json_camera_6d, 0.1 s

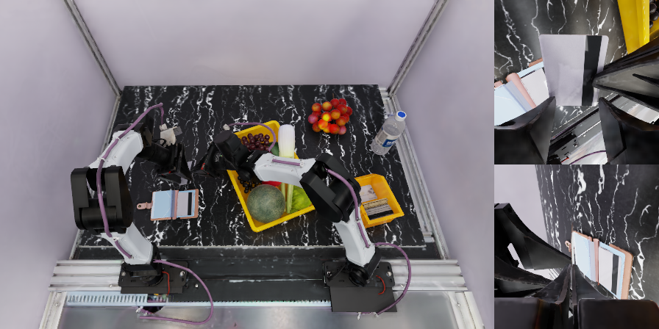R -168 16 983, -77 -3 64, 56 45 69, 0. L -205 40 975, 56 33 76, 83 -18 -53, 48. Camera 963, -1 -50 -86
{"right": {"position": [-0.168, 0.016, 0.983], "rotation": [0.311, -0.892, 0.328, 0.563, 0.451, 0.692], "gripper": 0.000}, "left": {"position": [-0.205, 0.040, 0.975], "rotation": [0.035, -0.927, 0.373, 0.826, -0.183, -0.533], "gripper": 0.048}}

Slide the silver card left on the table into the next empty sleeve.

{"right": {"position": [-0.168, 0.016, 0.983], "rotation": [0.311, -0.892, 0.328, 0.563, 0.451, 0.692], "gripper": 0.000}, "left": {"position": [-0.205, 0.040, 0.975], "rotation": [0.035, -0.927, 0.373, 0.826, -0.183, -0.533], "gripper": 0.048}}
